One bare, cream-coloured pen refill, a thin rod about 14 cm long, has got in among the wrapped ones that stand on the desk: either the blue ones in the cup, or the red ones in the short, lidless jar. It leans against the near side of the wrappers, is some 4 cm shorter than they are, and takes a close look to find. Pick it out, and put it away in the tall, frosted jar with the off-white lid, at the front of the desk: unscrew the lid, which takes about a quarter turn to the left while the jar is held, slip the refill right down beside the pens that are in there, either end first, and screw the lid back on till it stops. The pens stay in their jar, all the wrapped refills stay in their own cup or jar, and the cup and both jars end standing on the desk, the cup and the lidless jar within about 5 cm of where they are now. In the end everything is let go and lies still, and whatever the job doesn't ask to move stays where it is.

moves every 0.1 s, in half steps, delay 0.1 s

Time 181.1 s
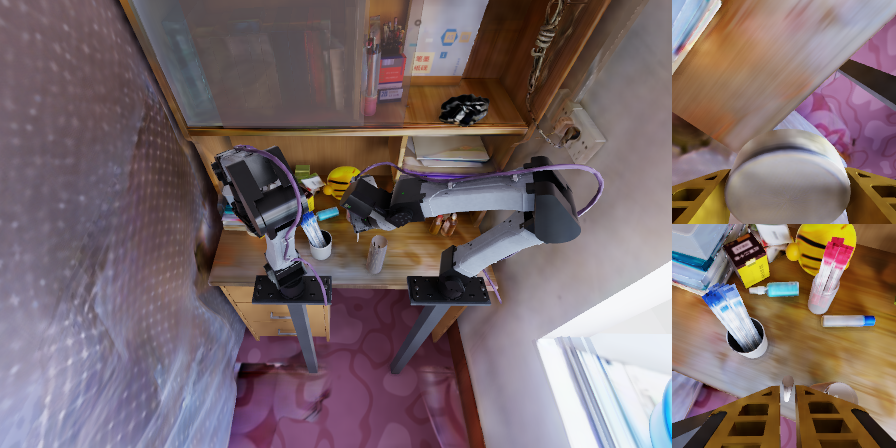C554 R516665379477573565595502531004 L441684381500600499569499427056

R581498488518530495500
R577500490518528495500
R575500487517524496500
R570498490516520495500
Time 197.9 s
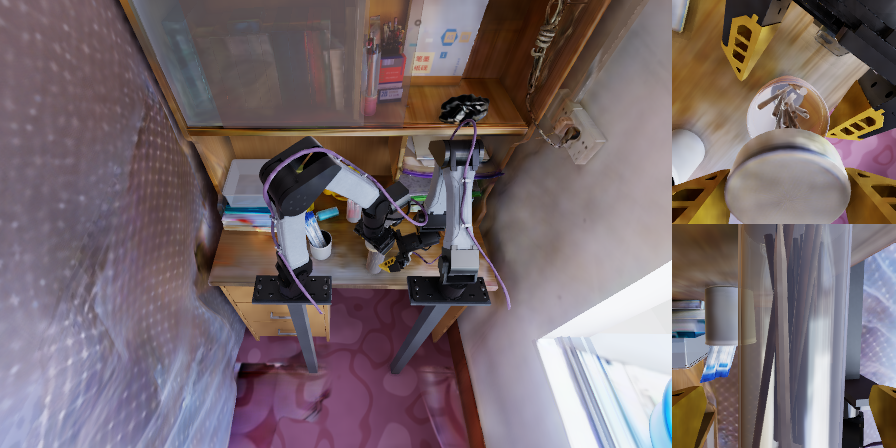C554 R532720382407535487514499401088 L529699378512598513569501428056

R492504496500496500484 L510496508
R493504497500496500484 L510496508
R493502497501496502484 L509496506
R494502499501496502484 L509496506
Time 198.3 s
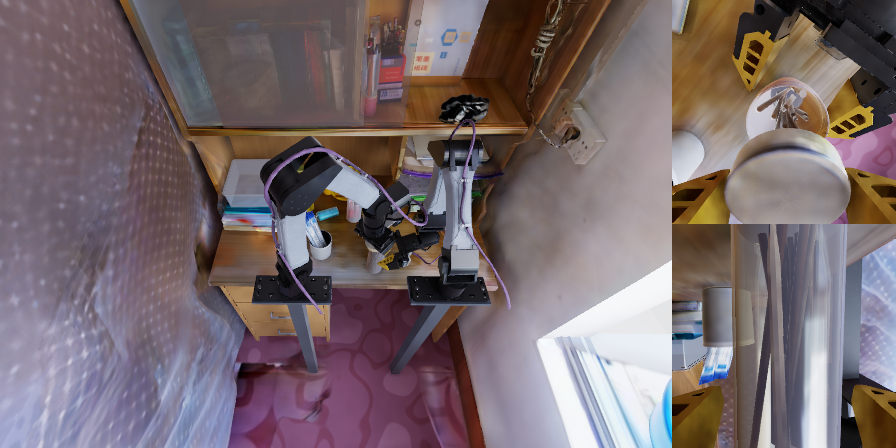C554 R532720381408535485515498401065 L529699378512598513569501428056

R497502499501498502484 L509496506
R497500499501498502484 L507496503
R499498498501498502484
R499498498501500502492
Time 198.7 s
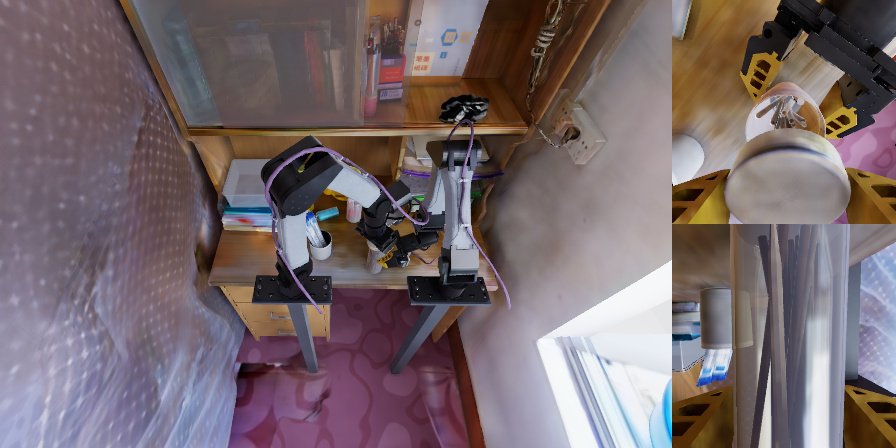C554 R531720382408535485516498401052 L530699379513598514569501428056

R499498498500500500492
R499498498500500500492 L505508504
L511518509
L514522510
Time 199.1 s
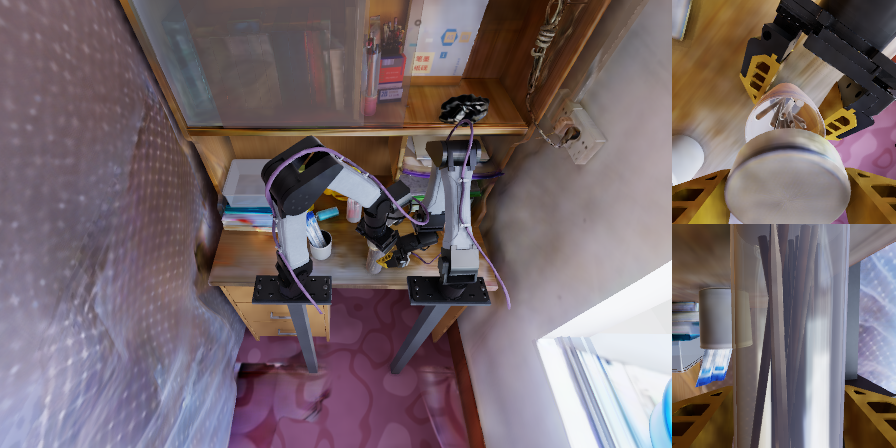C554 R531720381408535484516498401052 L531700379513598514569501428056

L514518510
L511510509498502501490
L508506509497502502490
L504508507493502507490
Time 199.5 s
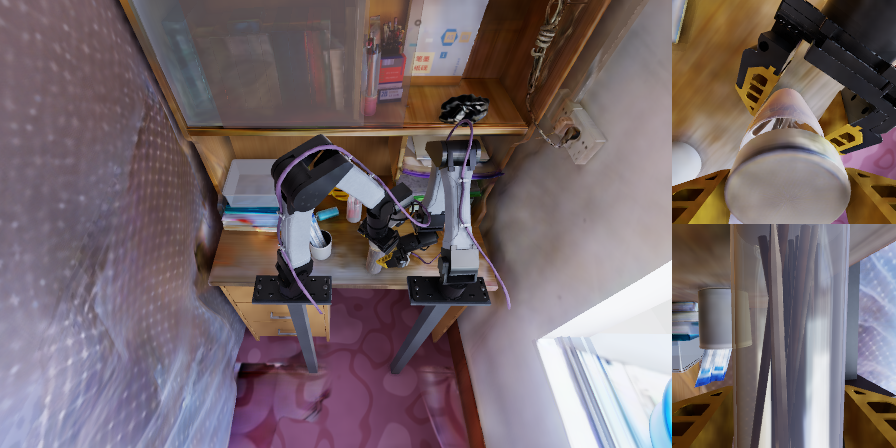C554 R531720381408535484516498401052 L533702381512598514569502428056

L499510498488502510490
L497512495485504514490
L497508495484502513490
L497510495484502513490
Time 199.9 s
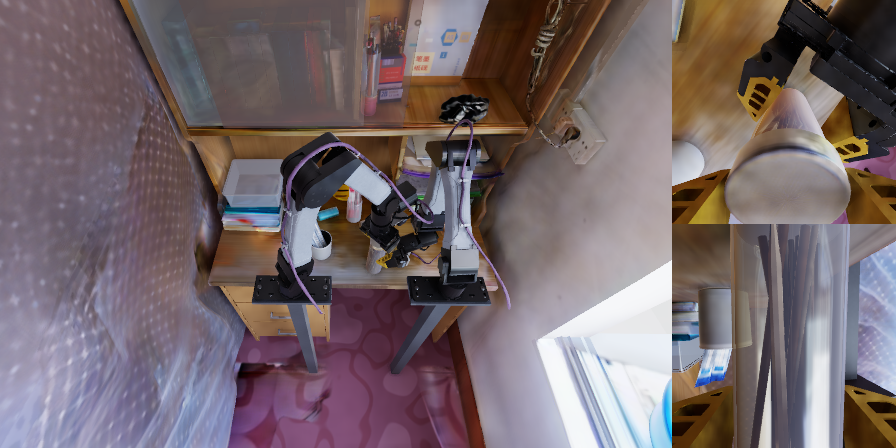C554 R531720381408535484516498401052 L533703382505599510569503428056

L499512496483502511490
L501512497485502510490
L503510498487502509490
L502512496489502505490
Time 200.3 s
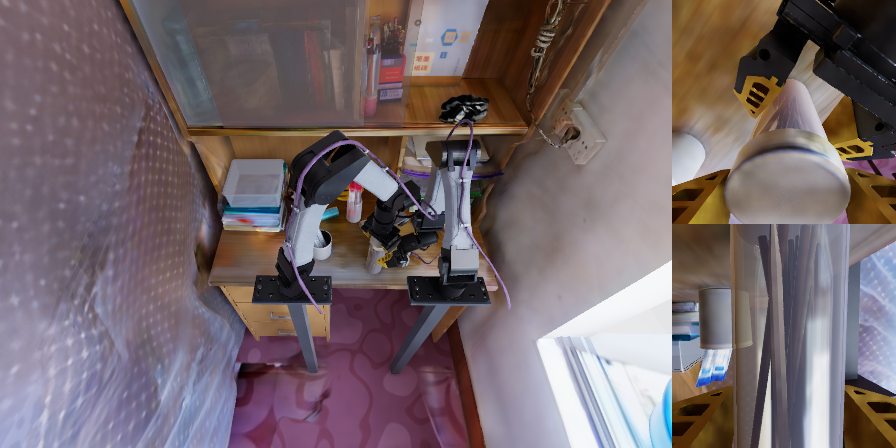C554 R531720382408535484516498401052 L533704382499600504569503428056

L502510496492502503490
L502508496494502499490
L503508498
L503508498
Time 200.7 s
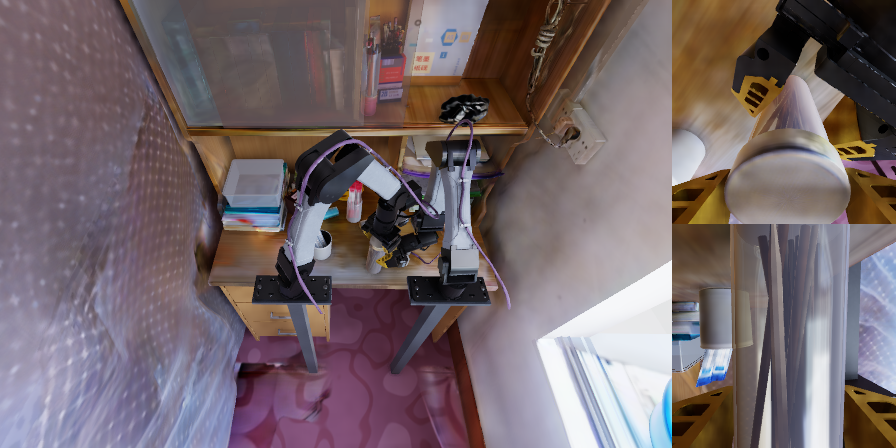C554 R531720382408535484516498401052 L533705382497600502569503427056

L502508496
L502508496
L502508496
L502508496
L503508498
L503508498
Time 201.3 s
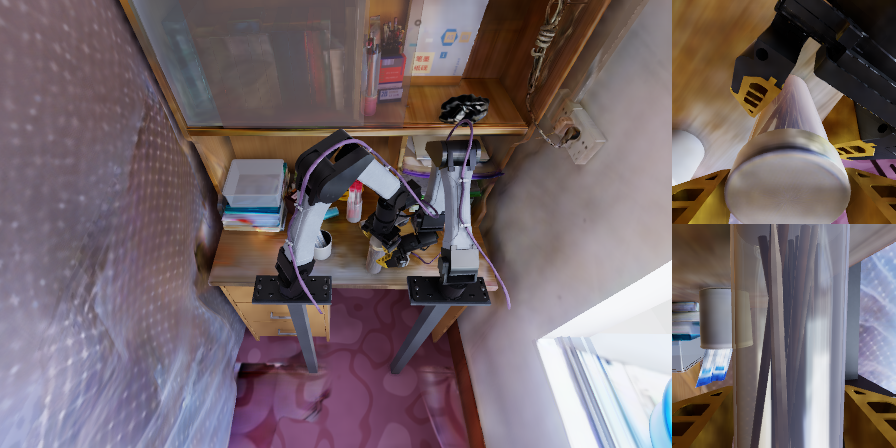C554 R531720382408535484516498401052 L533705382497600501568502427056

L502508496
L502508496
L503508498
L502508496
L502508499497514499490
L500506500497528499490
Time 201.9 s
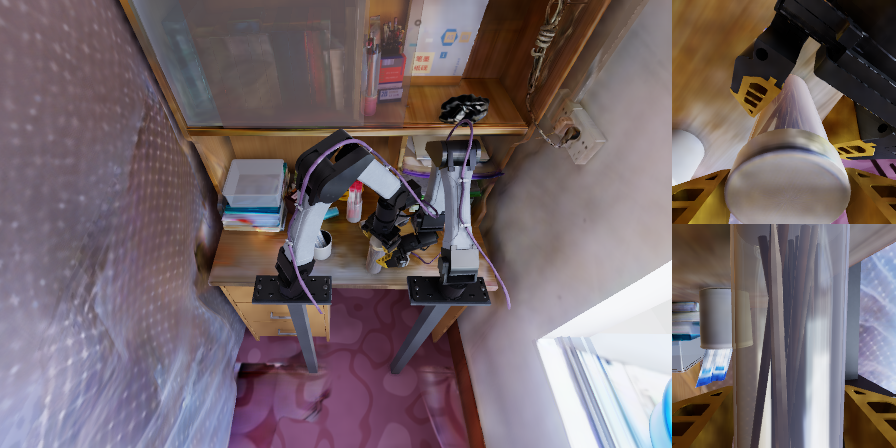C554 R531720382408535484516498401052 L533705382497600501568502427056

L502506499497564499490
L502506499500594500490
L501506497500622500490
L501506497500640500490
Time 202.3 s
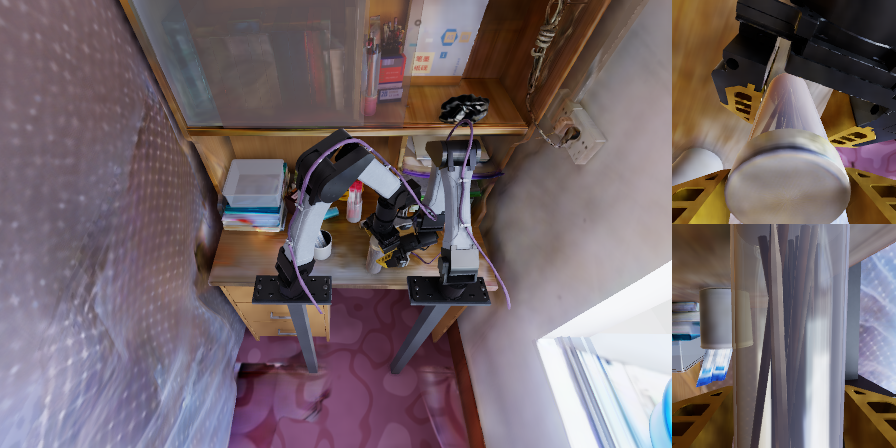C554 R531720382408535485516498401052 L532705382497600500544501410056

L502506499500652500490
L499506498500656500490
L499506498500652500490
L499506498500644500490
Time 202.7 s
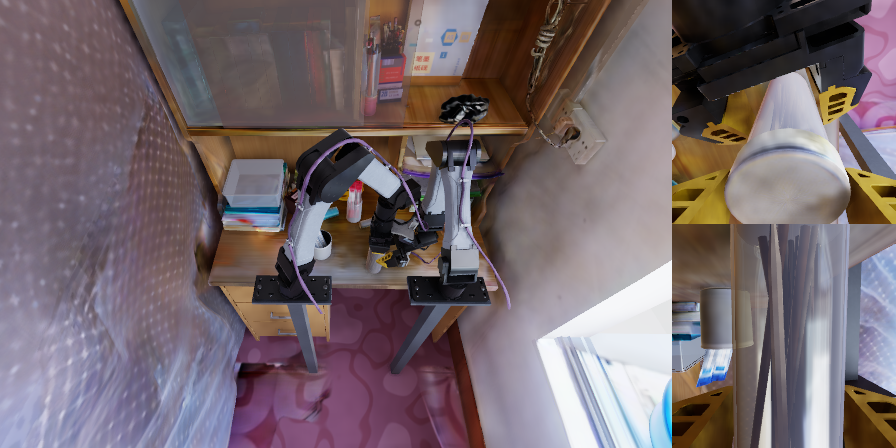C554 R531720382408535485516499401052 L532705383498600500468499405056

L499506496499626498490
L498506494499610498490
L497506492498578501490
L497506492497550499490
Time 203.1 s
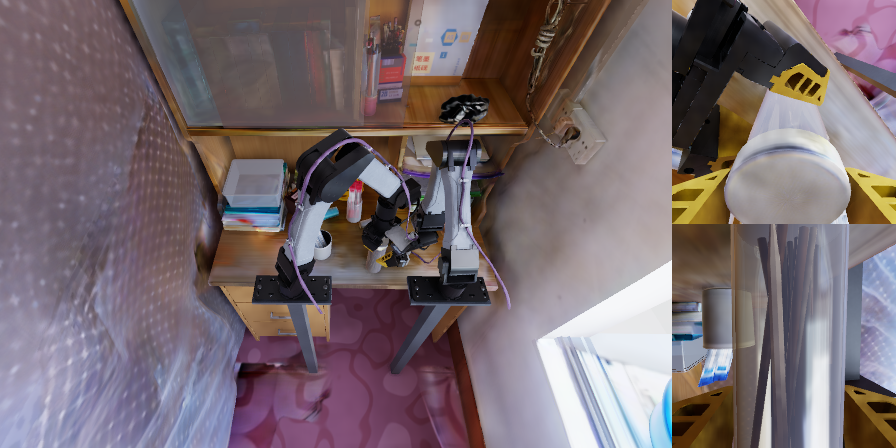C554 R531720382408535485515498401052 L532705383498600500430499429056

R499500496 L496506491498536501490
R498500494 L495506489498536501490
R498500494 L495506489498534501490
R498500494 L495506489498534501490
R499500496 L495506489498534501490
R499500496 L495506489498534501490
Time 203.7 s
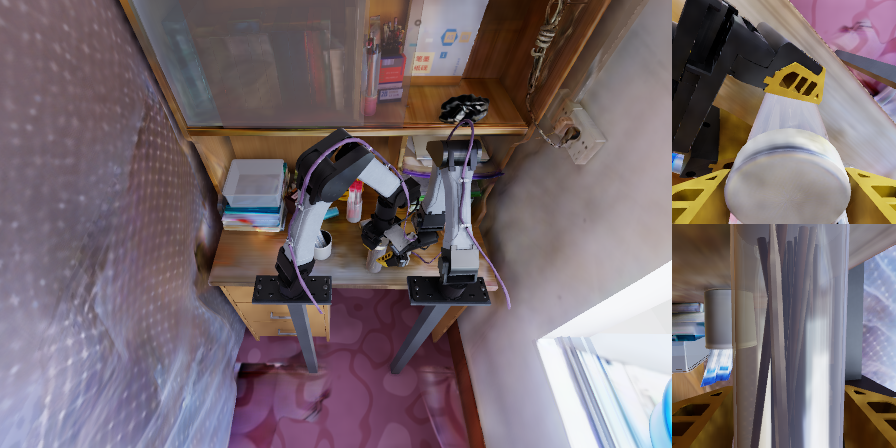C554 R531720383408535486515498401052 L532705384499600500427499431056

R498500494 L496506491498532501490
R498500494 L496506491498530501490
R498500494 L496506491498528501490
R499500496 L496506491498528501490
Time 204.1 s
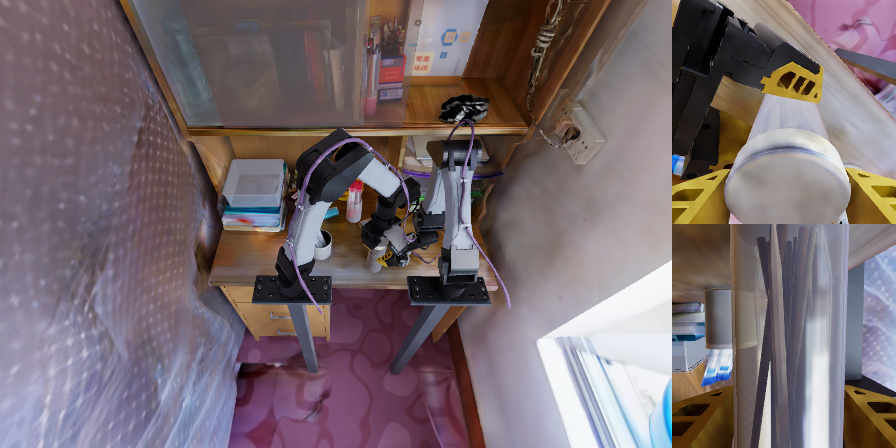C554 R531720383408535486514498401052 L532705384499600500425499433056

R498500494 L496506491498526501490
R499500496503498501533 L496506491498526501523
R499500496501498502533 L496506491498524501523
R501500497494502499521 L493504490499510503516
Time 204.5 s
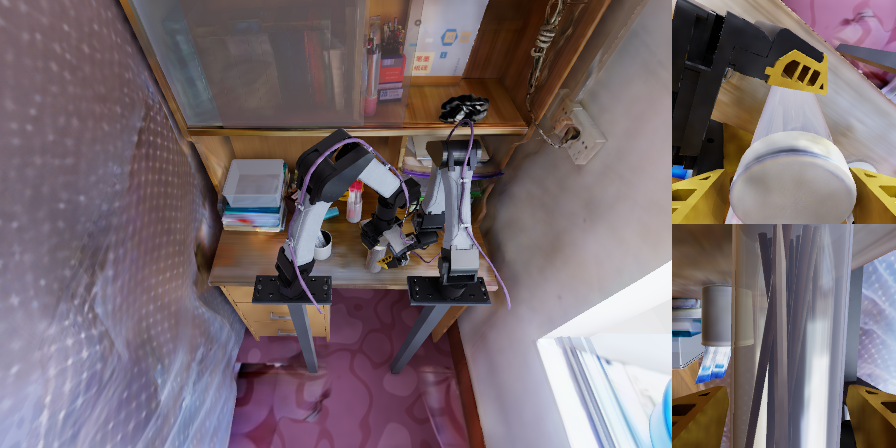C554 R531720382408535484518503402074 L533705384500600501418501443070

R505502504489506498500 L487500492496494505500
R505504504488508496500 L487496494496486505500
R503504505489506498500 L489496495498484504500
R528486510489522498500 L481482489496486508500
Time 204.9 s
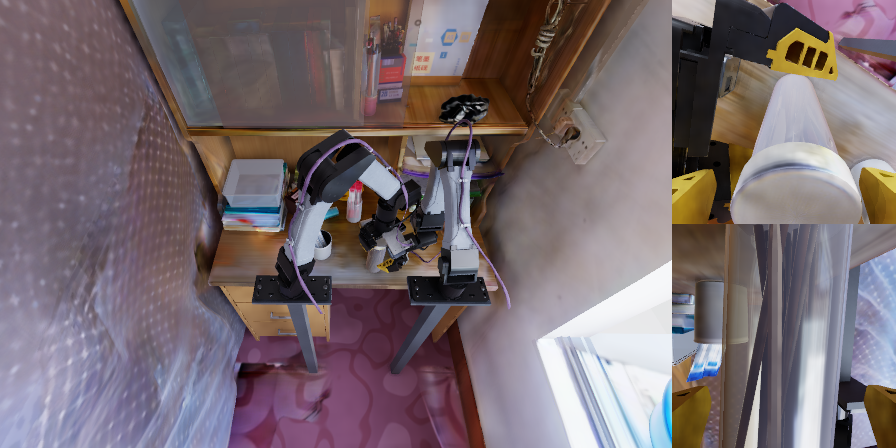C554 R531720381408535484519504402084 L534706383501600501414501449078

R552470514492536498500 L473466484493486512500
R549470513494534499500 L477466487492490510500
R554464520499536498500 L487438494496492505500
R558460519499536498500 L499410503502492499500
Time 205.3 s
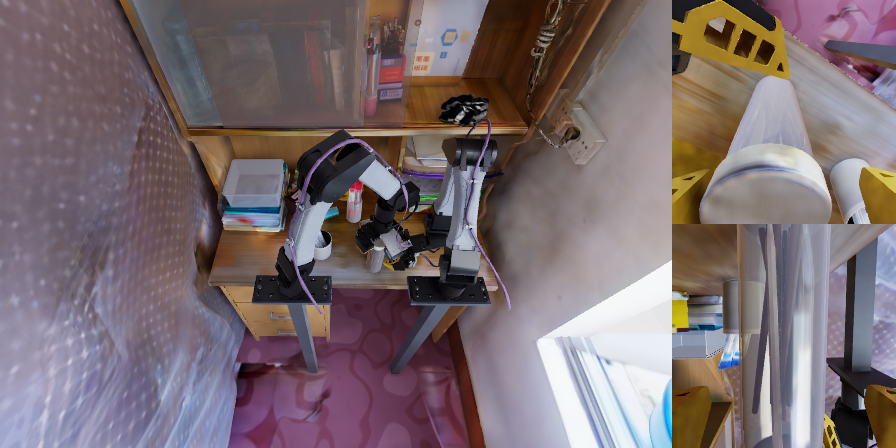C554 R537716383406535497503500400084 L530706381495600497416494447078

R545468511499528498500 L508404509504492495500
R527482504497516499500 L511416509506492494500
R504498495 L506438506502492496500
R499500491 L502454503502492499500
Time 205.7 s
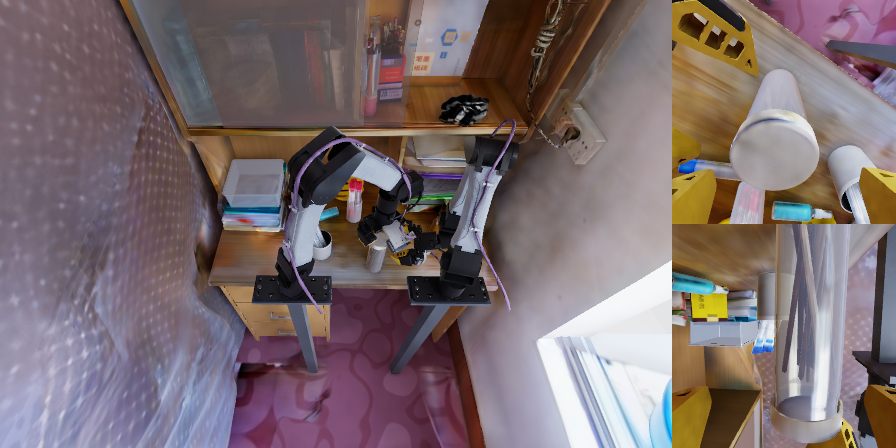C554 R544711386407534512487500401084 L531696382496600498416496446078

R498502494 L506454506502492496500
R499502496 L511450509506492494500
R499502496 L512448511506494491500
L513448513506494491500
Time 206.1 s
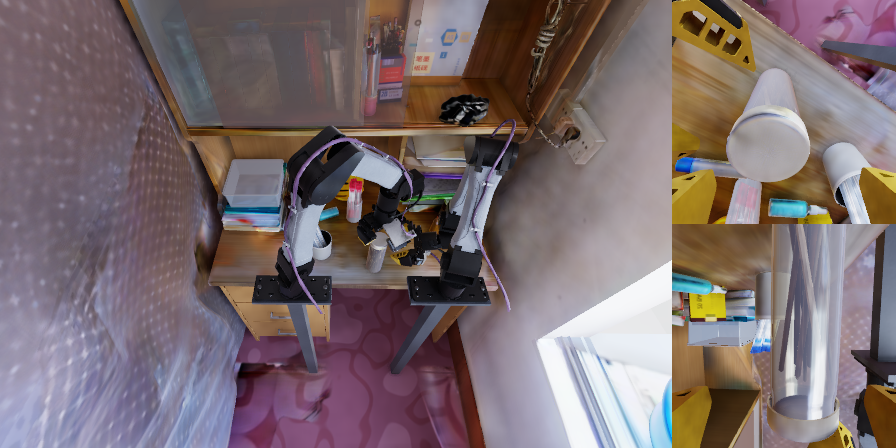C554 R544711385407534511488499401084 L531694381495600497416494446078

L512454511506494491500
L511460509506494494500
L508466509506494494500
L508466509506494494500
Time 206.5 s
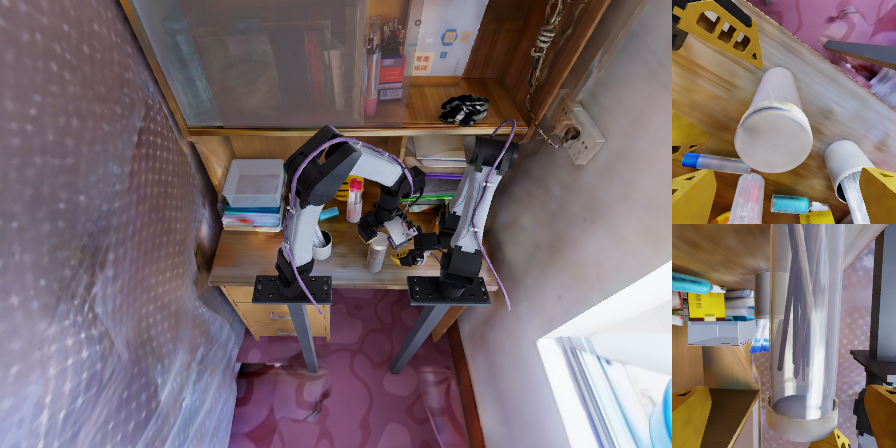C554 R544711385407534511488500401084 L531692382496600498416495446078

L508466509506494494500
L508466509506494494500
L508470509506494494500
L504482507502496496500
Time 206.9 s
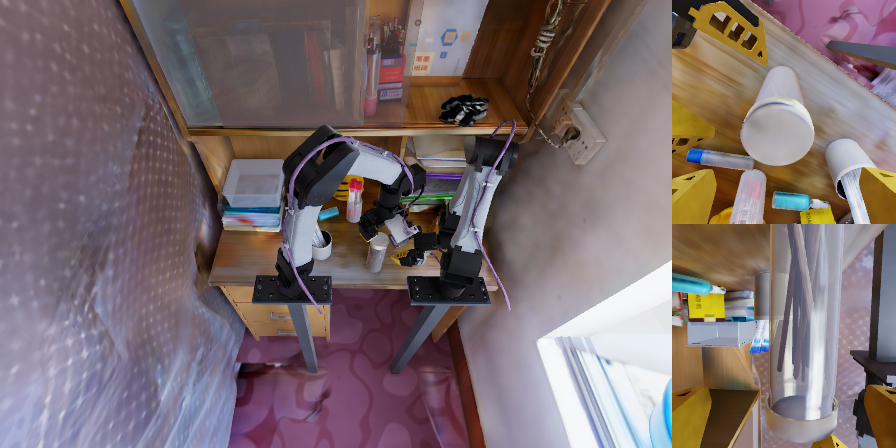C554 R544711385407535511488500401084 L532690382498600499417498445078

L499494503
hold
hold
hold
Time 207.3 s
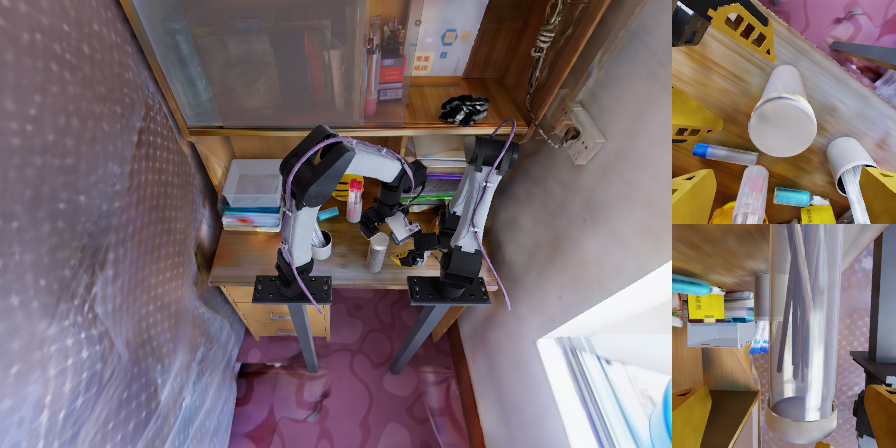C554 R544711385407535511488500401084 L532688382499600499417499444078

hold
hold
hold
hold
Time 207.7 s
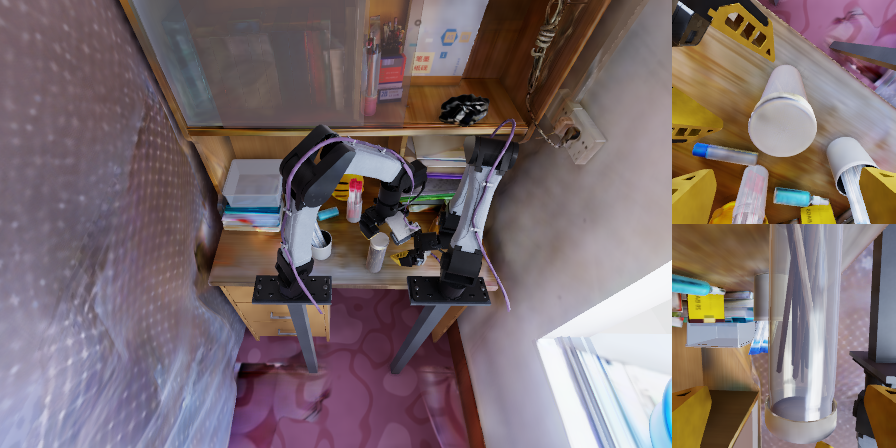C554 R544711385407535511488500401084 L533688383499600500417499444078

hold
hold
hold
hold
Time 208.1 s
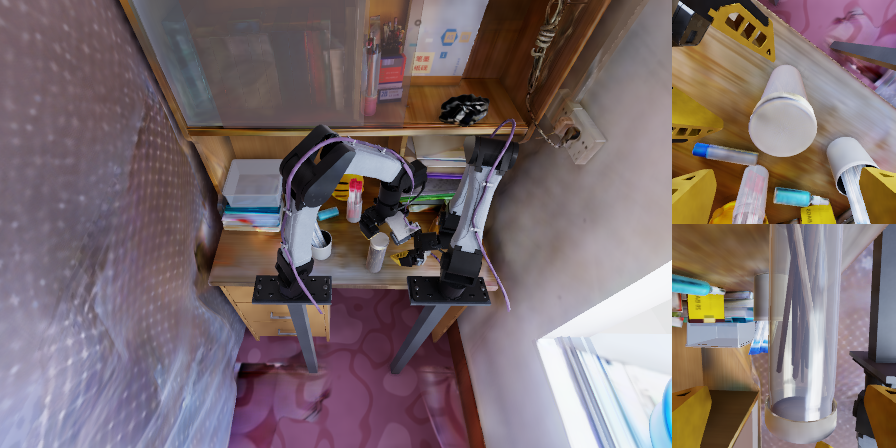C554 R544711385407535511488500401084 L533688383499600500417499444078

hold
hold
hold
hold
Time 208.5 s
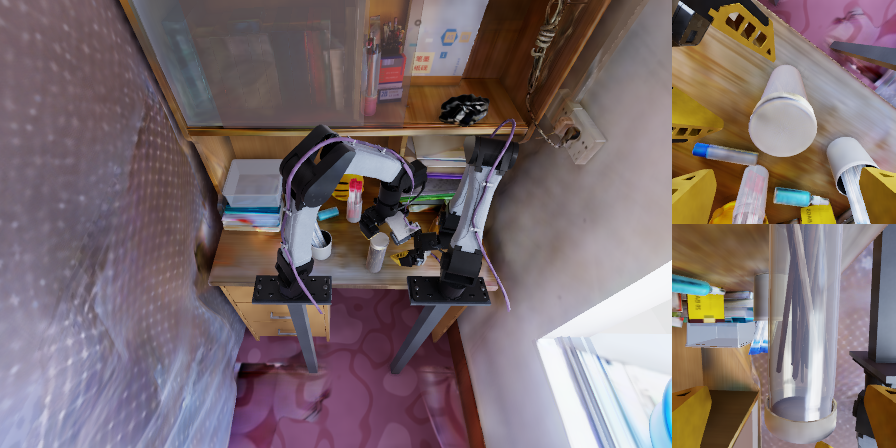C554 R544711385407535511488499401084 L533688383499600500417499444078

done
